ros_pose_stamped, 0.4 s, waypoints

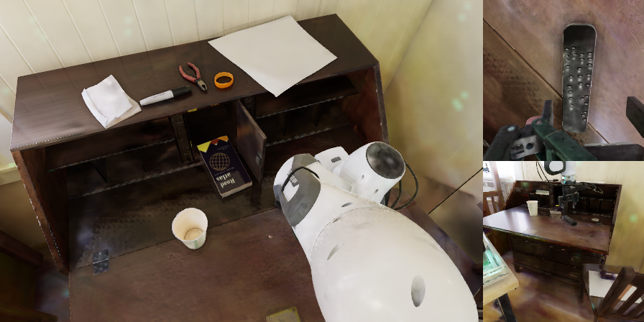R 580 -75 90, 21 12 -97, -96 23 -18, 76. Camera 197 69 837, 55 9 -83, 15 -99 0
pose: {position: {x: 0.5802, y: -0.0747, z: 0.0901}, orientation: {x: -0.619, y: 0.775, z: -0.018, w: 0.122}}
gripper: {position: 0.0760}

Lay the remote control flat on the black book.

pose: {position: {x: 0.5962, y: -0.0787, z: 0.0708}, orientation: {x: -0.628, y: 0.766, z: -0.016, w: 0.135}}
gripper: {position: 0.0755}
